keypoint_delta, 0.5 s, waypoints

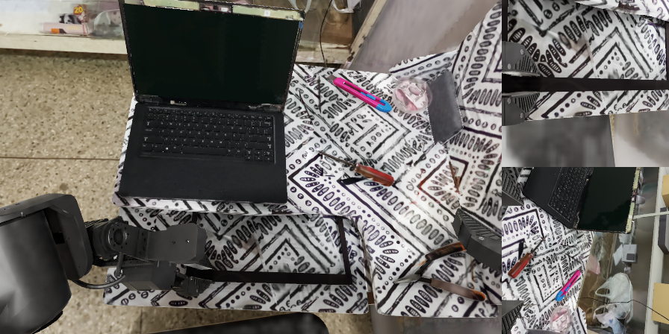R 351 380 153, -31 57 76, 93 1 37, 108. L -20 641 79, 51 86 -1, -1 0 -100, 21. Camera 685, 10 90 43, 99 -11 0

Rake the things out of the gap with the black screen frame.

L524506561498500524497500482
